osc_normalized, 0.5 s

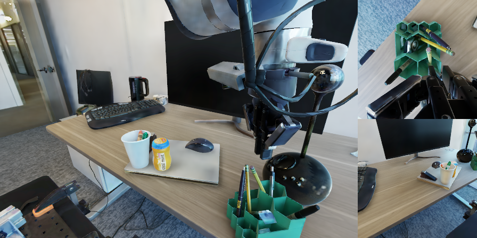R 597 -259 185, -1 -4 -100, 67 74 -3, 17. Camera 258 -328 383, 70 61 -37, 64 -77 -3

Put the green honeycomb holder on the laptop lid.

[0.013, -0.166, -0.159, 0.006, -0.007, -0.023, 0.62]
